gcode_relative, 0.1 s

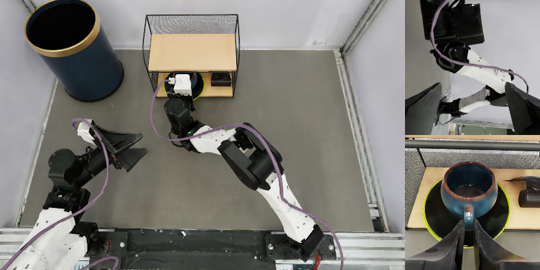R 503 53 76, 99 1 -15, 1 -100 1, 13. L 245 153 219, 71 -69 -8, 7 -5 100, 87. Camera -33 -31 906, 40 2 -91, 1 -100 -1

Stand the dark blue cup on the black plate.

T1 G91 G1 X0.1 Y0.1 Z0.3 A0.1 B0.3 C-0.2 S33.5
T2 G91 G1 X0.0 Y0.0 Z0.0 A0.0 B0.0 C0.0 S87.6
